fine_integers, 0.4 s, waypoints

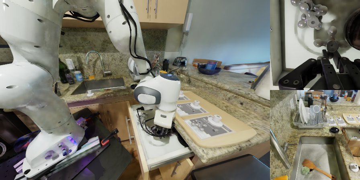R 346 -358 98, 3 -4 -100, 87 -50 5, 15. Camera 41 -440 534, 66 60 -46, 66 -75 -2
34603,-35802,9796,26766,15447,94,1474

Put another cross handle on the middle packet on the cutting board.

35938,-34878,27100,22535,21573,70,4
